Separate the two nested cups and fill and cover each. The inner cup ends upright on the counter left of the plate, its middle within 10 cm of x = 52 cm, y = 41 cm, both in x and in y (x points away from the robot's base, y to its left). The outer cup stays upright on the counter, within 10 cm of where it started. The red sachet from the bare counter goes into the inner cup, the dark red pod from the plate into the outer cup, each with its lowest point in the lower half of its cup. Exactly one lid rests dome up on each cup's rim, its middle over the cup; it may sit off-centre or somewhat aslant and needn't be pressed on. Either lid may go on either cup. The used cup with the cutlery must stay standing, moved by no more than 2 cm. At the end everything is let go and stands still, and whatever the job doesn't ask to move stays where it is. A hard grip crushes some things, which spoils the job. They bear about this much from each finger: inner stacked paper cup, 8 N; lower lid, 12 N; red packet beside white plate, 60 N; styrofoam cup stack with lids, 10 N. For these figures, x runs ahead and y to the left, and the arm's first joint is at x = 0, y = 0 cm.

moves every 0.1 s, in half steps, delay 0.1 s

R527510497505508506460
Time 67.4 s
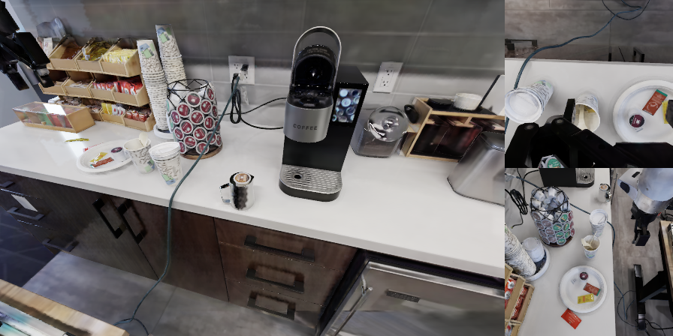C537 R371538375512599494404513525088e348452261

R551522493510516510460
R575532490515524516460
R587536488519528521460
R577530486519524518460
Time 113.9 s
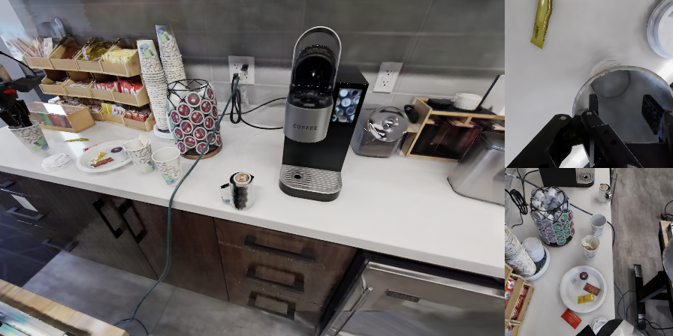C537 R279591431498600499540500408049e342481339

R498534515503504494500
R499534514502504493500
R498528513502504493500
R499522514502504493500
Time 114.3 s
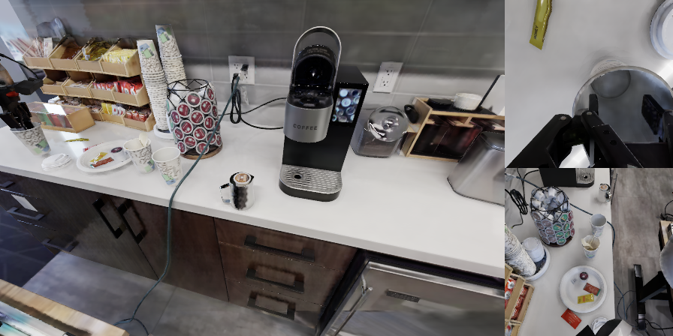C537 R279594431498600499540500408049e342482339

R498518515503504494500
R498516515503504494500
R498516515503504494500
R498514513502504496500
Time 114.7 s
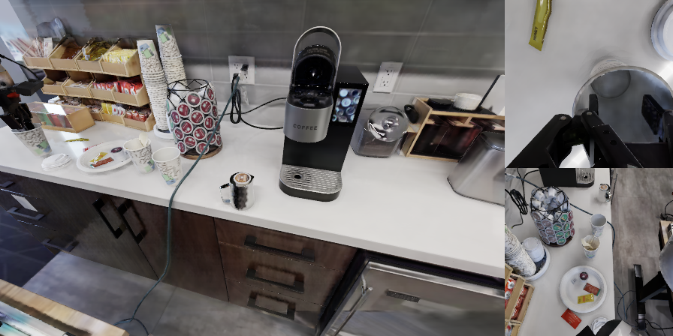C537 R279595432499600499540500408049e341483340

R497512508
R500506506
hold
R503496500
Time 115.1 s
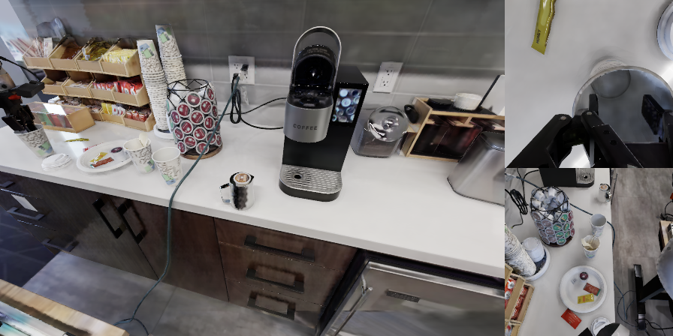C537 R278597433500600500539500408049e340485341

R503496497
R502496496
R503498494
R503498494
R503498494
R503498494
R503498494
R502498496
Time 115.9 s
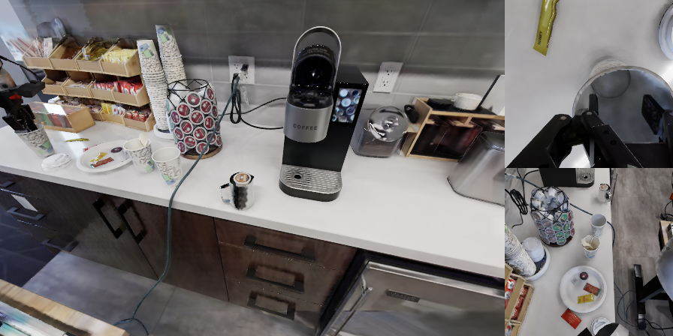C537 R279596433500600500538500408049e340485341

R502498496
R500496497
R500496497
R500496497
R500496497
R500496497
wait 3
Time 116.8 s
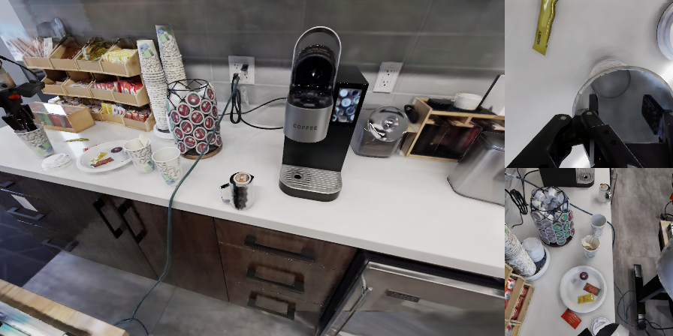C537 R279596433500600500539500408049e340485341

hold
R501502499500500500495
R501502499500500500495
hold
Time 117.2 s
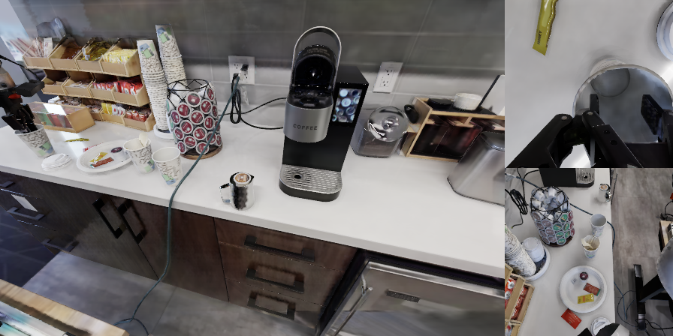C537 R279596433500600500539500408044e340485341

hold
hold
R500500500
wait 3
R500478500
R500454500
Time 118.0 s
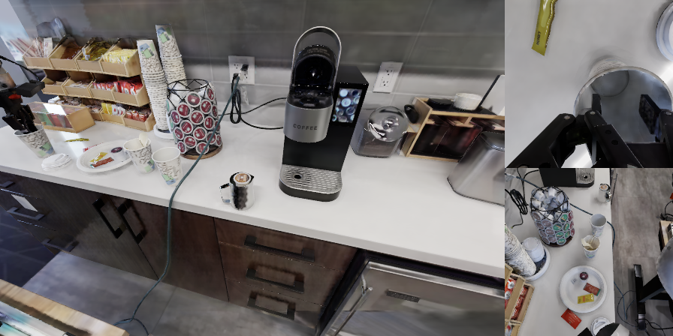C537 R279596433500600500539500408044e340484340

R504422502501498499500
R507396502500496497500
R531406512502492496521
R551426526502488496521
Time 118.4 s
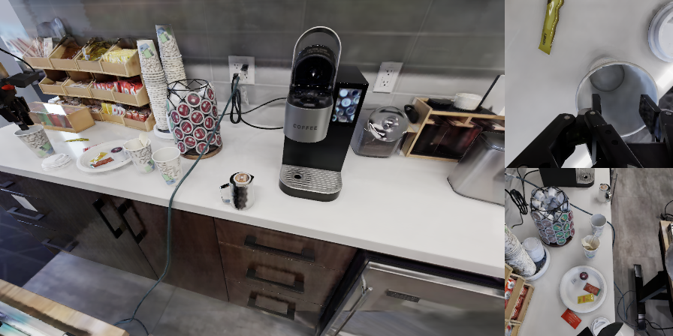C537 R280584433502600501539500408047e342480338

R567452534502486496518
R578482540500484497508
R582502544502484496500
R583510546502484496500
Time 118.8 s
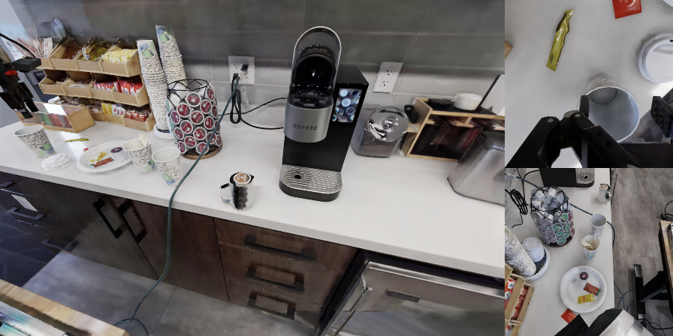C537 R292577438504600503544501410065e345477335

R562512538502486496500
R559522538503486494500
R561530539505484493500
R569540545505484493500
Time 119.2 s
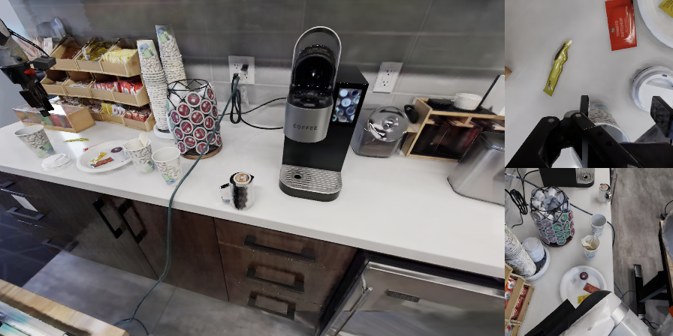C537 R303578442508600504549499413064e348477336

R551538540504486496500
R545556540506486497500
R541570541506484497500
R540582540506484497500
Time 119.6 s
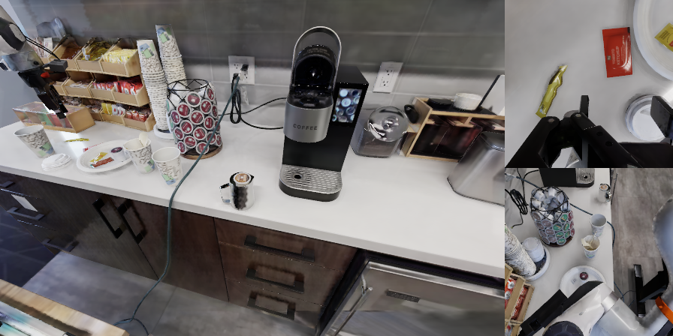C537 R311583445510599505552499415064e350479338

R534596537506482497500
R526600534507482496500
R515590527506484497500
R506582524506486497500
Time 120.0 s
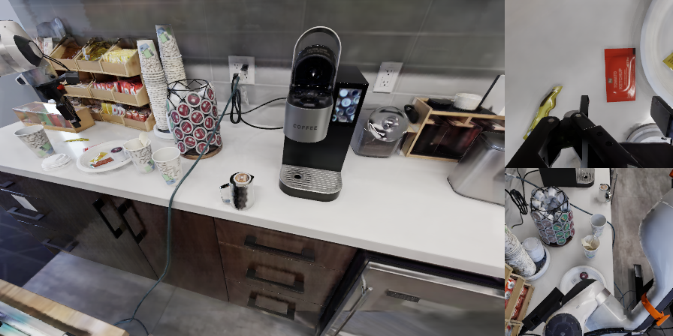C537 R317594448513599507557499418064e351483341

R502570523506488497500
R499560523506490497500
R498552521506490497500
R498544521504492499500
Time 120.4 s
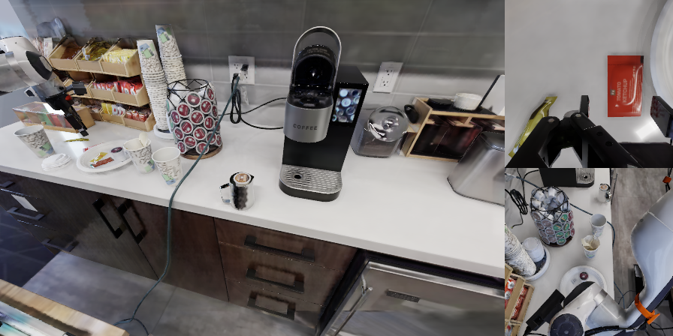C537 R319604448514599508560498420064e352487344

R496540520504494499500
R498536521504494499500
R498534521504496499500
R496534523503496500500
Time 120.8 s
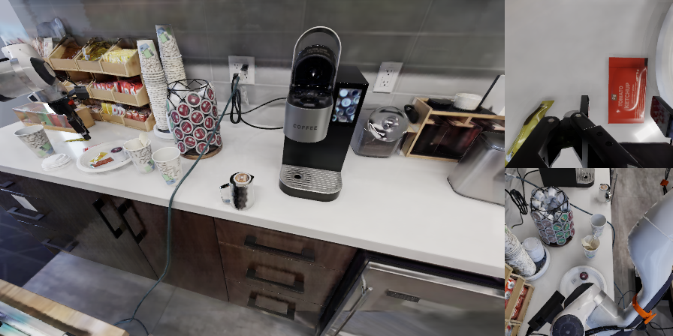C537 R319608448514599509561498421064e352489345

R496534523
R495530524506496500500
R493524525506496500500
R495520524506496500500
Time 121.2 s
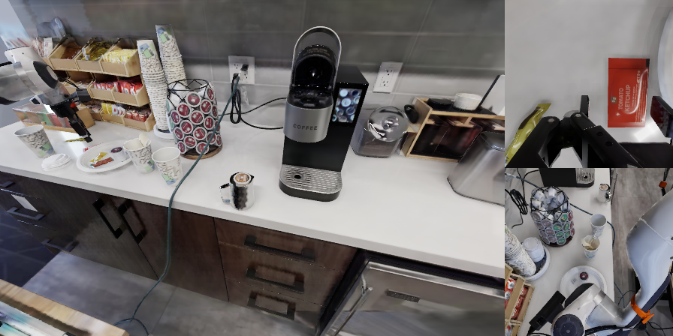C537 R320610448514599509562498421064e352490346

R493516522
R493516522
R493516522
R495514518
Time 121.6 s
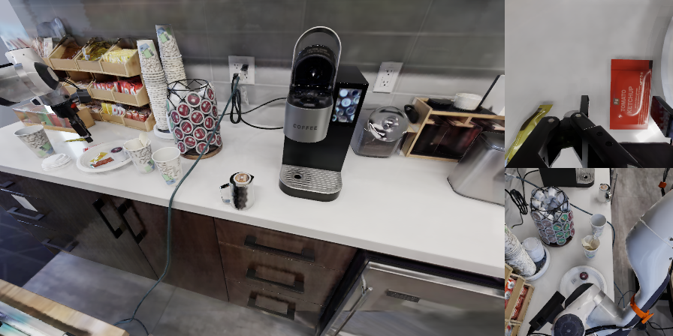C537 R319611449514599510562499422064e351490346

R495510515
R498506513
R500500508
R501498504
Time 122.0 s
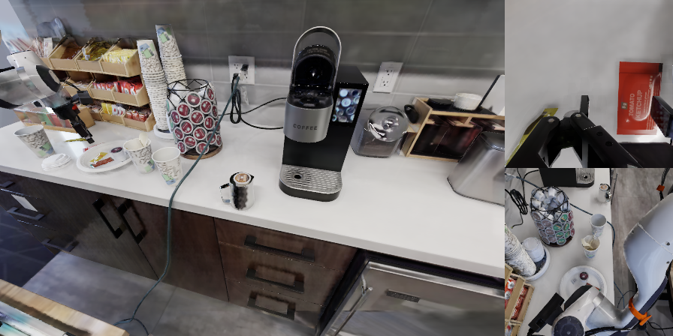C537 R319613451514598511563500422064e350492347

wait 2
R500498497
R502500496
R502500496
R502500496
R502500496
R502500496
R502500496
R502500496
R502500496
R502500496
R502500496
R502500496
R502500496
R498488483497500500495
R495474472497502500495
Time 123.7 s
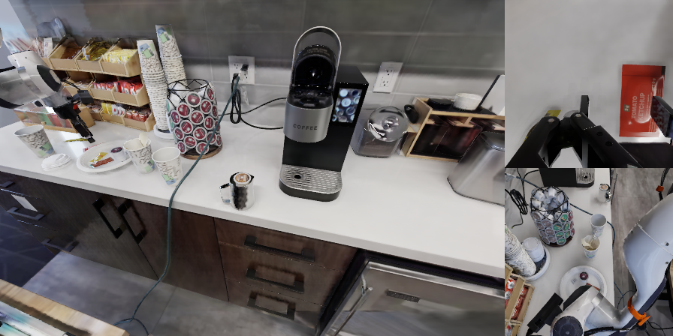C537 R319613451514598511563500422063e350492347

R493476460
R490476454
R490480454
R493484460
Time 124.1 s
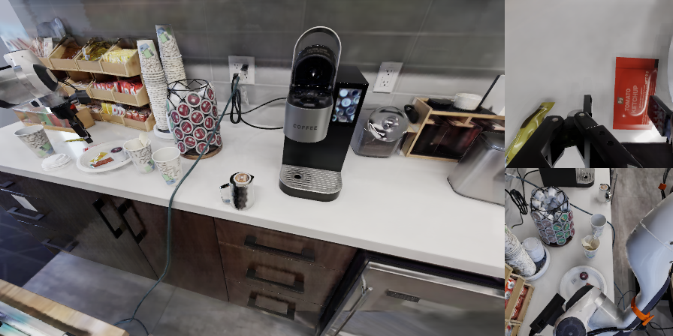C537 R318611448514598510564498423059e350490346

R494490467503506503500
R493496471503506503500
R492500474503506503500
R492502477506506503500
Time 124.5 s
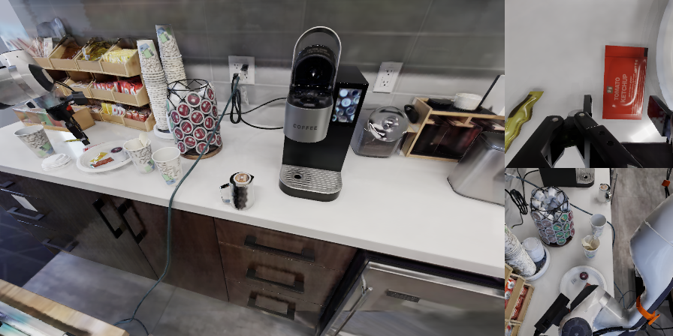C537 R318612444515599509564497423059e350488344

R494498484506506503500
R496494490506506503500
R499490496504504502500
R500488497506504500500
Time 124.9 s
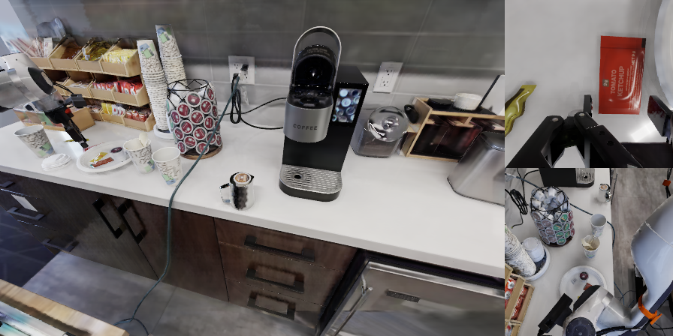C537 R317613442514599508564498423059e350487344

R499486499506504500500
R499488499506504500500
R499488499504504502500
R500492497
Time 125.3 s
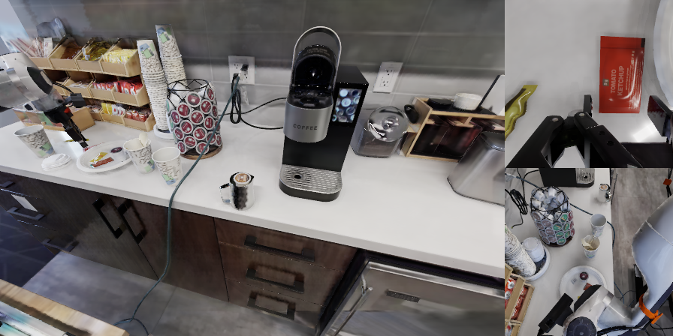C537 R317612442514599510563499422059e350486344

R500496497
hold
hold
hold
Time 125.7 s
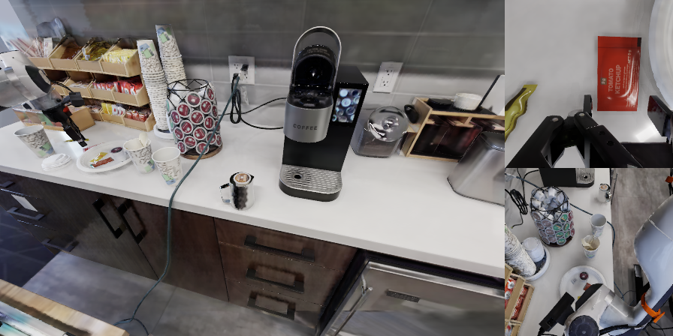C537 R317612442514599510562500421059e351485343

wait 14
R500512503
R500520503
R500526503
R500524503
R500524506
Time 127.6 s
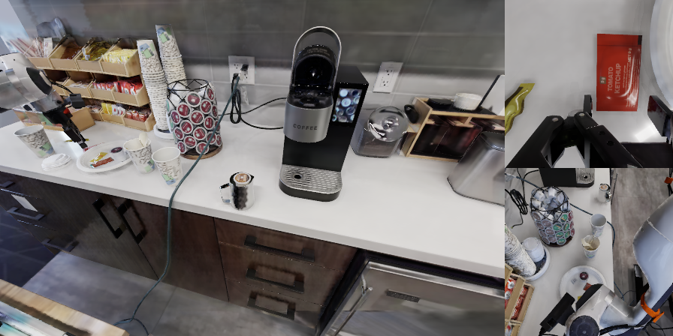C537 R317613441514599510562499422059e351486343

R500522506
R501522507
R501522507
R503520509
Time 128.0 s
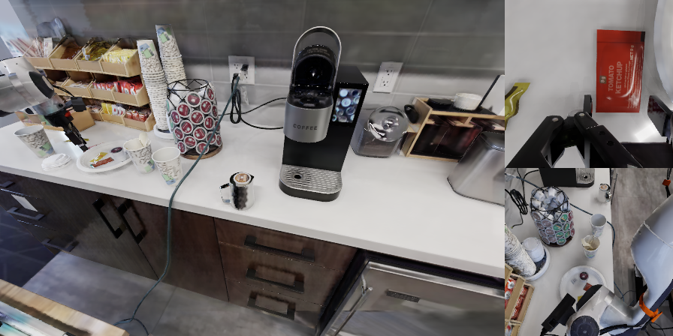C537 R317616440513599510563499422059e351487344

R503514509
R502510511
R502506511
R502504511
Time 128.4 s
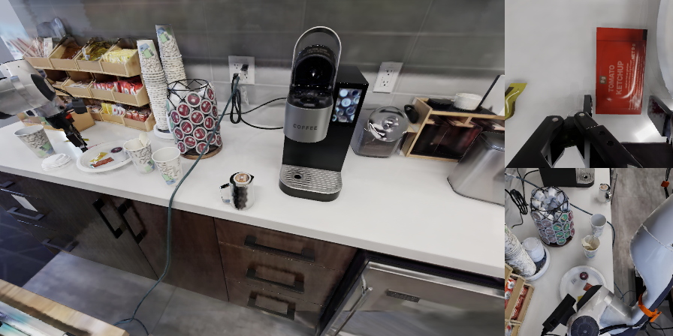C537 R317618440513599510562500422059e351488345

R503504509
R503504509
R503504509
R500504506
R498502504
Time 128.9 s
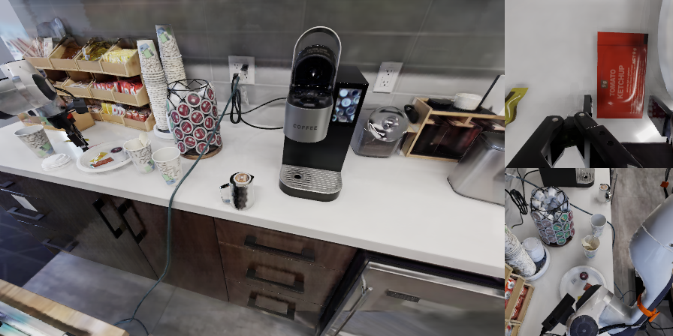C537 R317618441513599510562500422059e351489345

hold
hold
hold
hold
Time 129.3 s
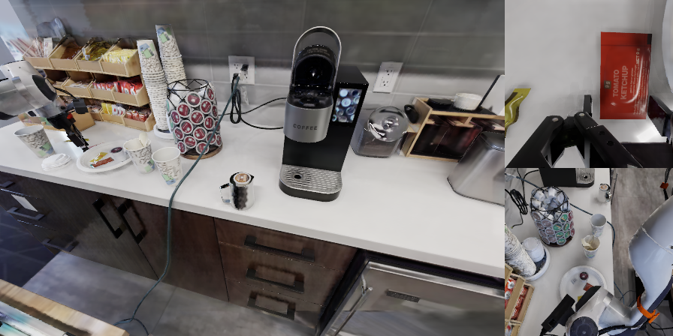C537 R317618442513599511562500422059e350489345

hold
R501500499500500500478
R500500497500500500478
R500500497500500500481
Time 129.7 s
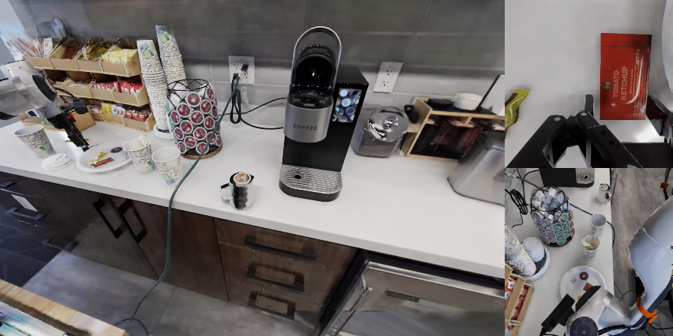C537 R317618442514599511562500422052e350489345

R500500497500500500490
R500500497500500500491
R500500497500500500491
hold
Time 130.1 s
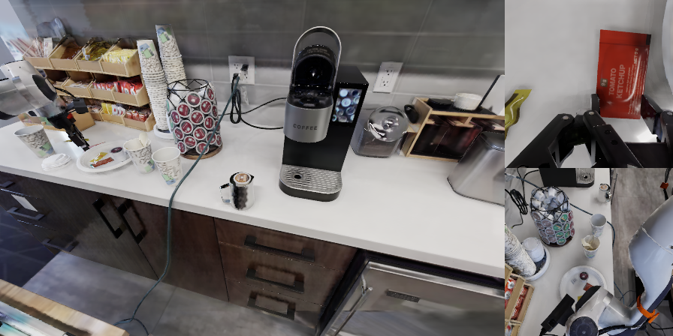C537 R317618442514598511562500421040e350489345

R500504494
R499504493
R499504493
R499504493
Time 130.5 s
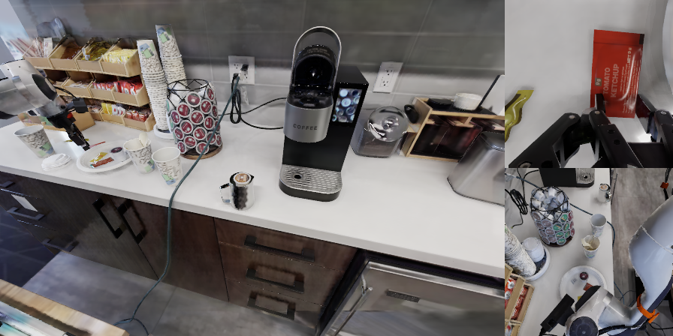C537 R317618442514598511562500422037e350489345

R500504494
R500504494
R500504494
R500504494
R500504494
R500504494
R500504494
R500502494
R500502494
R500502494
R500502494
R500502494
R500502494499500499528
R500502494499500499528
R500502494499500499525
R500500497500500500515
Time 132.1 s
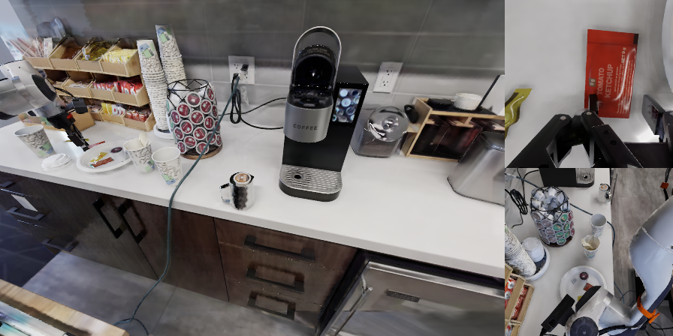C537 R317618442514598511562500422054e350489345

R501498501500500500507
R503494506
R503494506
R503494506
R503494506
R503494506
R503494506
R503494506
R500492511500504500500
R497490514500506500500
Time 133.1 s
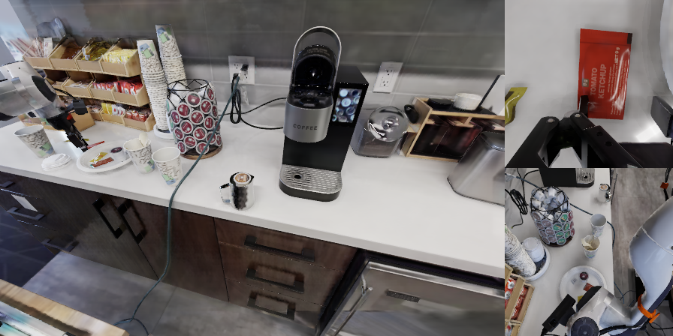C537 R317619441514598510562500421065e350489345

R494488517500510500500
R494492514500512500500
R491496508497510500500
R490502504497506500500
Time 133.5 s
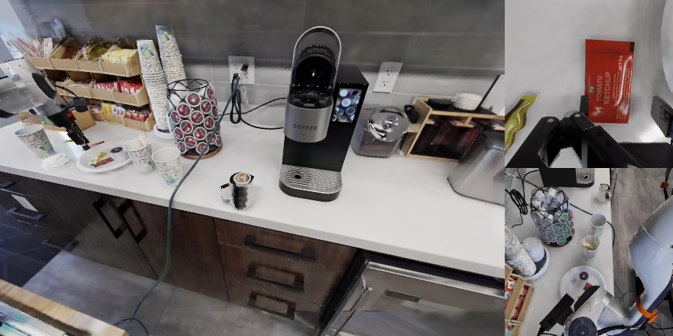C537 R318617444514598511559501419065e350489345

R490504501
R489506500
R490508498
R490508498
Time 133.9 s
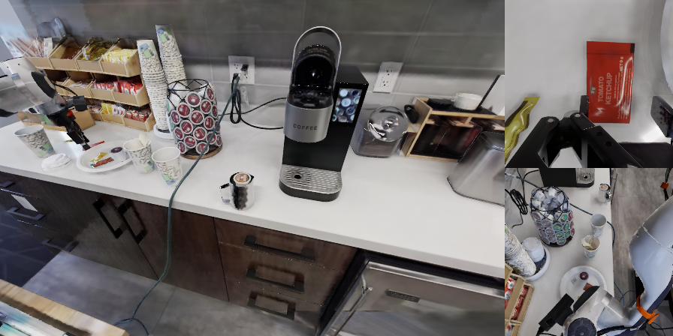C537 R317616444515598511558501419065e350489345

R492506500
R493504501
R497502503
hold
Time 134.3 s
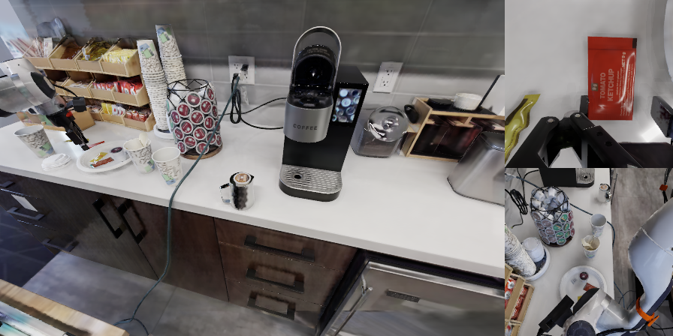C537 R316617444515598510558500418065e349490346

R503500500
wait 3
R494504500
R491508503
R488510505
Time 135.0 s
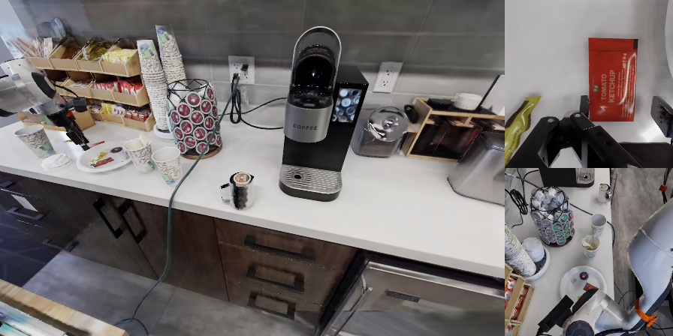C537 R316617444515598510557500418065e349491346

R488514508
R491510508
R495508507
R498504504
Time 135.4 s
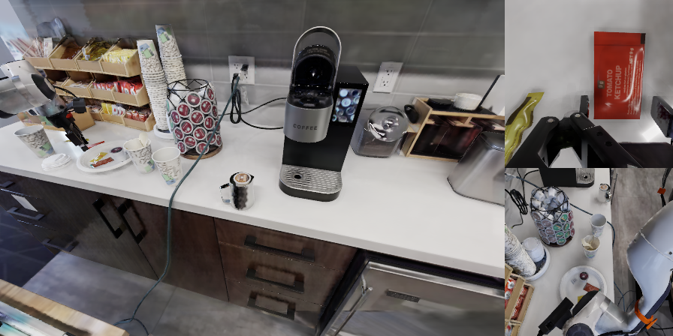C537 R314619444514599510558500418065e348492347

R500502503
hold
hold
R500500503500498500472
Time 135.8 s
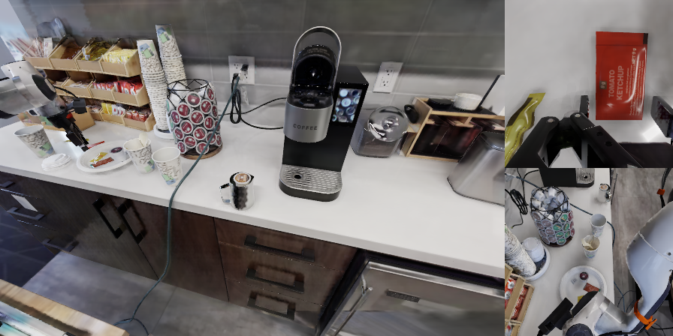C537 R314619445514598510557500418065e348492347

R501500501500498500472
R500500500500498500475
R501500499500498500485
R500504497500498500491
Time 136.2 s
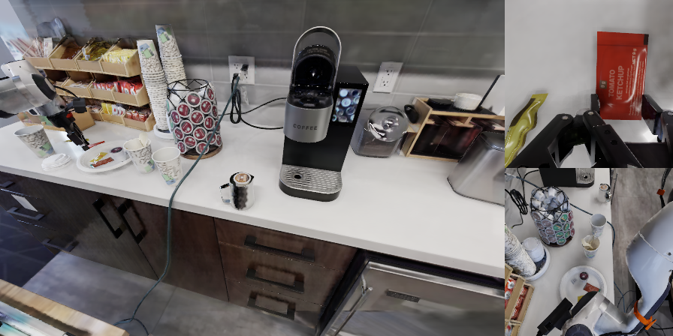C537 R314619445514598510557500418046e348492347

R500502497500498500491
R500502497500498500492
R500502497
R500504497
R500502497
R500502497
R500504497
R500502497
R500502497
R500504497
R500504497
R500502497
R500502497
R500502497
R497480500
R491456503
R487424504495506510490
R486392505492510521490
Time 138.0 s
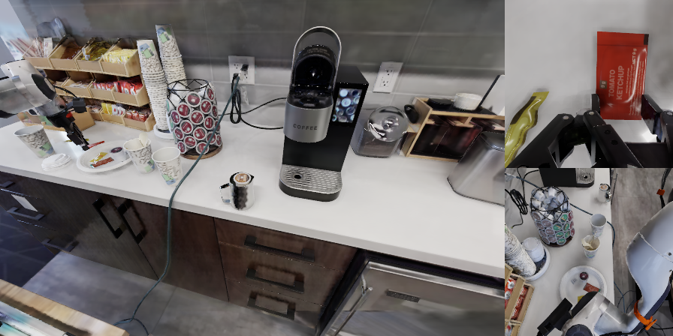C537 R313618445514599510558500419046e349491346

R491366505486516532490
R498356504484518539490
R499356501483518543490
R492362497481518545490
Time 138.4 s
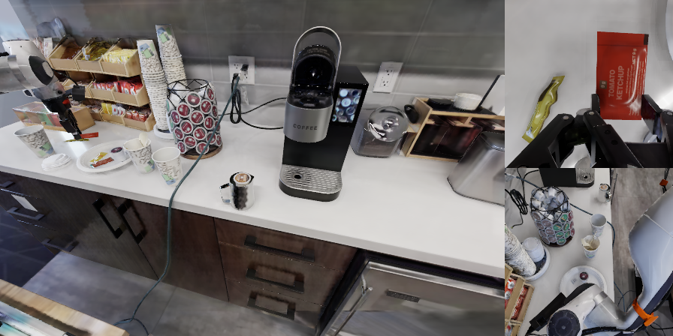C537 R311603446499600503552503415046e354487344

R474370489481518545490
R458376484481518545490
R436386478483518546490
R422396472483518546490
